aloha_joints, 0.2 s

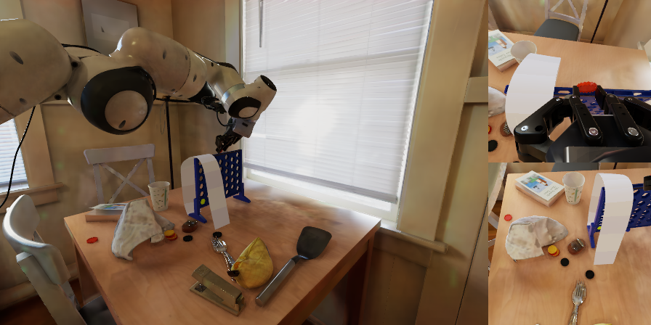R joints -8 59 27 -48 23 108 84, 793 233 267, 2 71 -70, 100 5 8, 30. Camera 174 -503 434, 70 68 -23, 70 -71 0
[-0.137, 1.030, 0.466, -0.830, 0.395, 1.891, 1.470, 0.35]

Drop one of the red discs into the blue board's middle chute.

[-0.134, 1.040, 0.466, -0.827, 0.395, 1.901, 1.464, 0.00]
